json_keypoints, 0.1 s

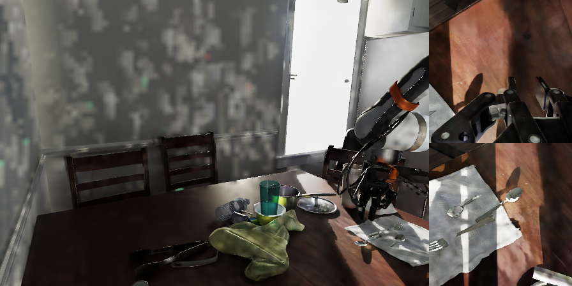R 313 290 198, -7 6 -100, -57 82 9, 28. Camera -574 190 586, 78 59 -22, 60 -80 2
{"arm": {"points": [321.2, 282.6, 317.7, 326.6, 270.5, 196.1, 299.3, 309.4, 200.4]}}

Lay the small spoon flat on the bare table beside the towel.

{"arm": {"points": [369.5, 275.0, 299.1, 373.8, 259.4, 177.8, 353.0, 302.9, 181.1]}}
